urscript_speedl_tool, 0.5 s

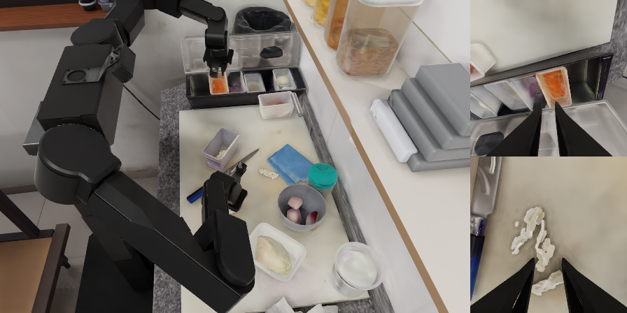R -10 893 556, 13 96 24, 88 0 -47, 38. L -57 742 1040, 2 98 17, -99 0 15, 19. Camera 922, 0 77 64, 100 0 0

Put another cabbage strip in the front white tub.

speedl(in_tool([-0.004, 0.000, 0.007, 0.01, -0.01, 0.01]), a=5) # right
rq_move(190) # right
speedl(in_tool([0.000, 0.000, 0.000, 0.00, 0.00, 0.00]), a=5) # left
rq_move(205) # left
